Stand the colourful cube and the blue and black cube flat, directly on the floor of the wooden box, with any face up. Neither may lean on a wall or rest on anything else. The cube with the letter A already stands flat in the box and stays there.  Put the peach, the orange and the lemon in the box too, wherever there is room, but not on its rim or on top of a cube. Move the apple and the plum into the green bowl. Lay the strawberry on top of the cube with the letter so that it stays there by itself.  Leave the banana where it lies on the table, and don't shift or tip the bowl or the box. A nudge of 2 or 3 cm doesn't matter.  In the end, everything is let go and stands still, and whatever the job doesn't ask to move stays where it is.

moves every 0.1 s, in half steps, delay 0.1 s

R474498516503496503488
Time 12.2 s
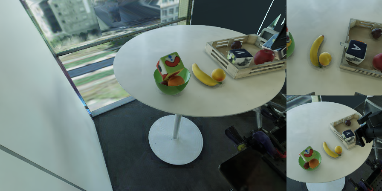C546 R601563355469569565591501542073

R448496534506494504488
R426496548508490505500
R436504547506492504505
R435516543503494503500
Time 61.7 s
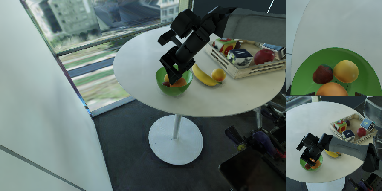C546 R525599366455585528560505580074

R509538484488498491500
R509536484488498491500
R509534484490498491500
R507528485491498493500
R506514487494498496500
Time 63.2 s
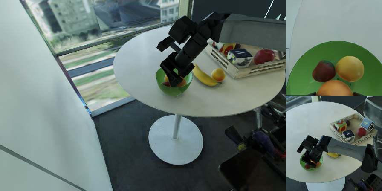C546 R525604363458588524560507580068

R503498501500500500495
R503498501500500500495
R503498501500500500495
R503498501500500500495
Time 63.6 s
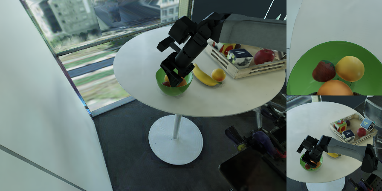C546 R525604363458588524560507580066

R503498501500500500507
hold
hold
hold
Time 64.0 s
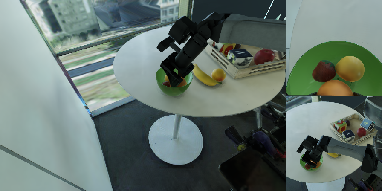C546 R525604363458588524560507580065

R499468503505500507500
R495440504510500511500
R488398509518500521500
R479358518527500533500
R473318527535500543500
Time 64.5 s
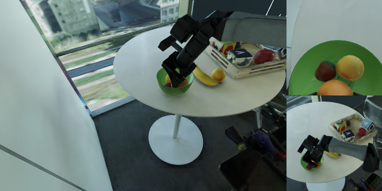C546 R527600362458587524560507580065

R468340529532500542500
R466334529535500545500
R473340531535502545500
R478334533537502544500
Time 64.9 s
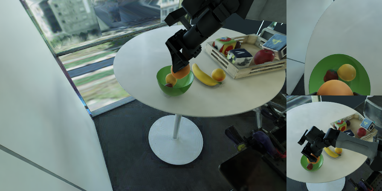C546 R525580363444576534558507581065

R493348558537508542500
R510366579536512536500
R524388596532516531500
R536422600527518522500
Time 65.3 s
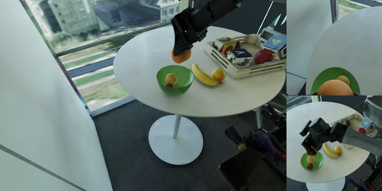C546 R527566370437564544561506579065

R540440598525518516500
R538446595526518514500
R525450574524512513500
R529456575523514511500
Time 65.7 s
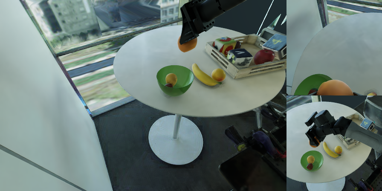C546 R535564382439560552568505574065

R537460580522516509500
R548464591524518508500
R539464579522516507500
R542468581522516507500
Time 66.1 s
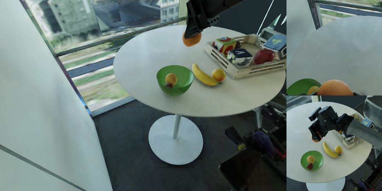C546 R542563391442558558572503569065

R544468580524516506500
R550470590524518506500
R541474577523516504500
R548472580522518503500
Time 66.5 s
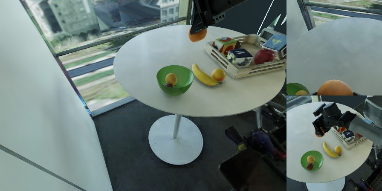C546 R549563399446556563577502564065

R551476582522518503500
R559482587522520501500
R548482578520516501500
R553488581520518501500
